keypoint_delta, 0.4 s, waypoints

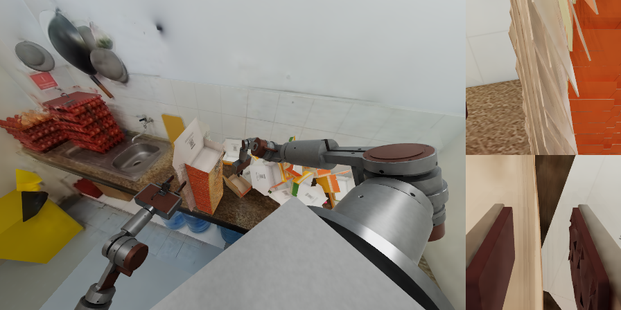R 59 893 737, -7 100 1, 73 4 68, 20. L -246 558 418, 34 16 93, 92 15 -37, 58. Base. Head -36 43. Camera 960, 0 68 73, 100 -1 0

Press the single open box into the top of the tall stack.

R500508499505500503498500497 L500505502495502501504502498 B500500500 E501500
